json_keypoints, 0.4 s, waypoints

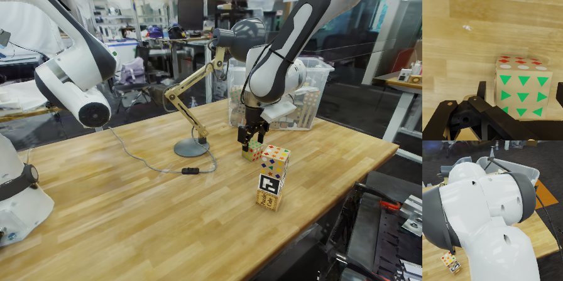R 539 -122 47, -1 0 -100, 19 98 0, 81. Camera 241 478 452, 56 -66 -50, -77 -63 -2
{"arm": {"points": [539.7, -121.6, 166.8, 529.4, -171.1, 46.9, 548.4, -72.3, 46.7]}}

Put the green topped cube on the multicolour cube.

{"arm": {"points": [540.5, -121.5, 157.7, 530.4, -171.4, 37.9, 549.8, -72.2, 37.6]}}
